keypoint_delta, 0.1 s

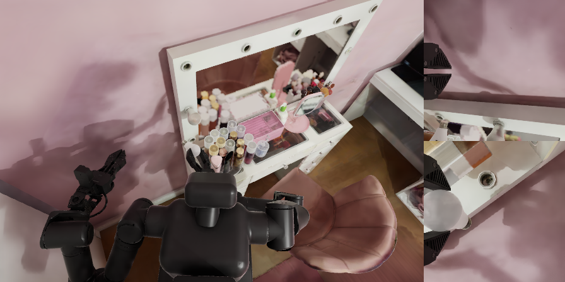R -64 1013 562, -40 -3 92, -73 -59 -34, 61. L -345 847 450, 26 27 93, 96 1 -27, 7. Camera 1225, 2 85 52, 100 -2 0

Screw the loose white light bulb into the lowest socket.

R482533503531476502529509518 L500500500496500501504500499
